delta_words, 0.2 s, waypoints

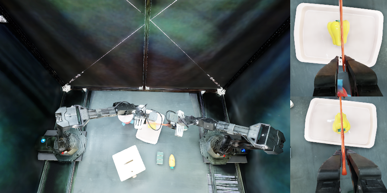R 165 1009 280, -65 76 12, 17 0 98, 4. L 20 1039 309, 36 93 -7, -18 -1 -98, 7. Camera 1121, 2 90 43, 100 -2 0

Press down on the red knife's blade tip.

R down 2 tipaway 0 close 4 L near 4 tipaway 0 close 7
